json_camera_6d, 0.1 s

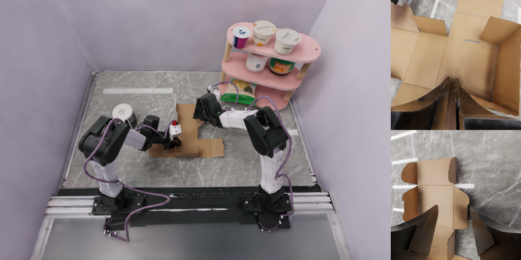R 26 -81 1093, -27 -30 92, 94 15 32, 60. L -76 61 1039, 86 8 51, 21 85 -49, 12. Camera 949, 3 -51 -86
{"right": {"position": [0.026, -0.081, 1.093], "rotation": [0.230, -0.944, -0.238, 0.936, 0.148, 0.320], "gripper": 0.060}, "left": {"position": [-0.076, 0.061, 1.039], "rotation": [0.472, -0.522, -0.711, 0.207, 0.849, -0.486], "gripper": 0.012}}

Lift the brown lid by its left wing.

{"right": {"position": [0.021, -0.064, 1.109], "rotation": [0.183, -0.959, -0.218, 0.958, 0.124, 0.259], "gripper": 0.041}, "left": {"position": [-0.081, 0.066, 1.045], "rotation": [0.499, -0.538, -0.680, 0.231, 0.838, -0.494], "gripper": 0.013}}
